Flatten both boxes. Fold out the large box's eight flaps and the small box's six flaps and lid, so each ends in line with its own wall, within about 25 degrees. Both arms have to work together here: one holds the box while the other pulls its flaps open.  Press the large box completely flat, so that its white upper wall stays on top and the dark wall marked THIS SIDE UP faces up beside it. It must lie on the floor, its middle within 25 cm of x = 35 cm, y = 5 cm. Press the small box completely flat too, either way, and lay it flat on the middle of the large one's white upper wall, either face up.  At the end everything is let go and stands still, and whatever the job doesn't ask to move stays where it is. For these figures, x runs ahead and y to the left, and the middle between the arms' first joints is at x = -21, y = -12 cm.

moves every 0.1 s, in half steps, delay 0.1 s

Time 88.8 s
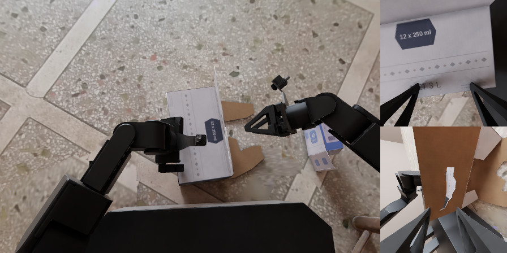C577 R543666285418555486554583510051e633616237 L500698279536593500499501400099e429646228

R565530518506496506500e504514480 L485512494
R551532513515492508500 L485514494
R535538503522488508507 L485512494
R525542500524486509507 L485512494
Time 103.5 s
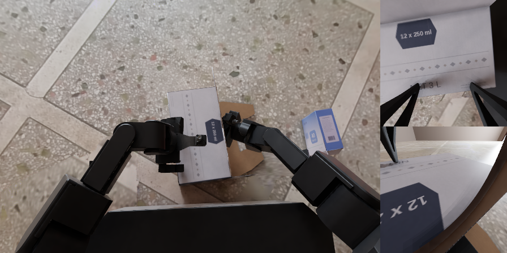C577 R519715304415534540543500590000e593643243 L500698279536593500499500400099e429646228

L484512495
L484512495
L484512495
L484512495
R505500509 L484512495
R513500519 L484512495
R527502525 L484512495
R541504522 L484512495
R551510514 L484512495
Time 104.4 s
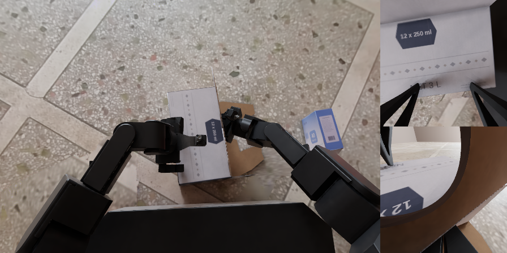C577 R521714308414533540542499591000e592641246 L500698279536593500499500400099e429646228

R561512511499504496500 L484512495
R559512520494518487500 L484512495
R567514530489530479500 L484512495
R565502537490534484500 L484514495
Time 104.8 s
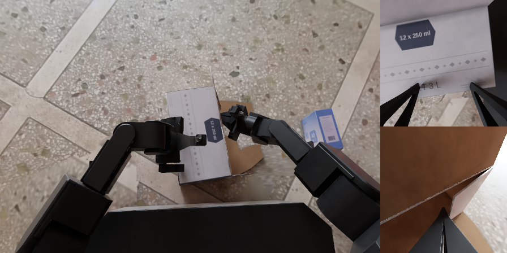C577 R527717311419541543547500588000e593640247 L500698279536593500500501400099e429646228

R546502535489530487500 L484514495
R534502537487530487500 L484514495
R533502542487530487500 L484512495
R525504542488526489500 L484514495
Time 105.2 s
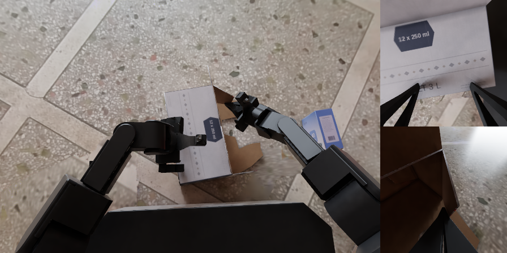C577 R538718320437555555565498576000e597641244 L500698279536593500500500400099e429646228

R511504547487524492500 L484512495
R499496536493514498500 L484512495
R503492520501506502500 L484512495
R526482470497496499500 L484514495
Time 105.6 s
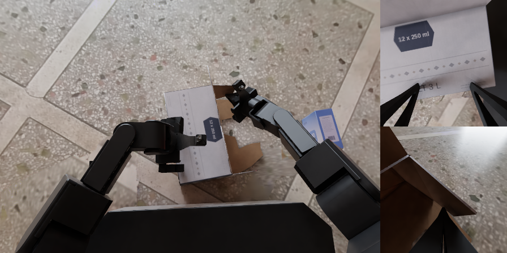C577 R537717327446561558573499568000e596641244 L500698279536593500500500400099e429646228

R540466432494488496500 L484512495
R547452419497482499507 L484512495
R544458424497478499507 L484512495
R533456440499474498515e575466477 L484512495
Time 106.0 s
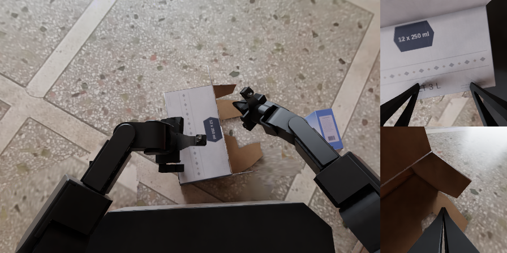C577 R544712316444566550566499575002e607640238 L500698279536593500500500400099e429646228

R527458449499470498513e565458493 L484512495
R528480463498478494507 L484512495
R530478484499486496514 L484512495
R522476478499480496513 L484512495
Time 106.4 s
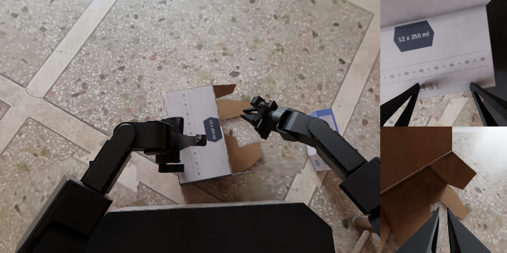C577 R548706307436567538551500586020e618634236 L500698279536593500500500400099e429646228

R528478478499480496508 L484512495
R532488489499492496500 L484512495
R527490493501494496513 L484512495
R516488484499490498513 L484512495
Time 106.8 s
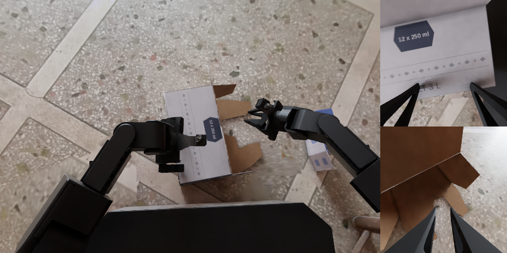C577 R550704303434569531543500590030e621630236 L500698279536593500500500400099e429646228

R521488487501490496507 L484512495
R525490492501492496500 L484512495
R524490490499492496500 L484512495
R520490489499492496500 L484512495
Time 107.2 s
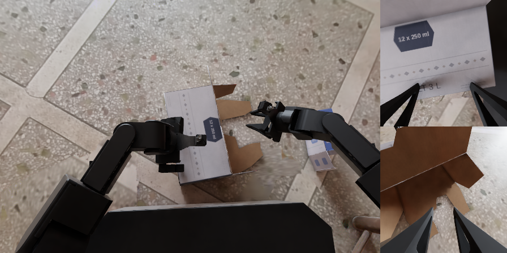C577 R552702301433570526536500593039e622628237 L500698279536593500500500400099e429646228

R522490490501492497500 L484512495
R520492496 L484512495
R516496499 L484512495
R512498498 L484512495
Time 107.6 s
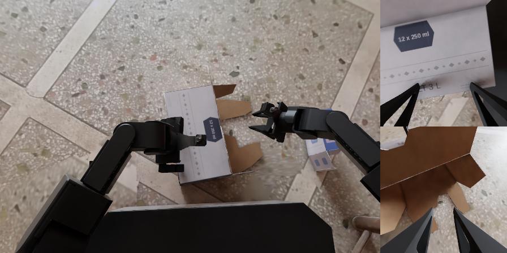C577 R553701299433570523532500595039e624627237 L500698279536593500500500400099e429646228

R510498499 L484512495
R512498498 L484512495
R510498499 L484512495
R506500498 L484512495
R502500499 L484512495
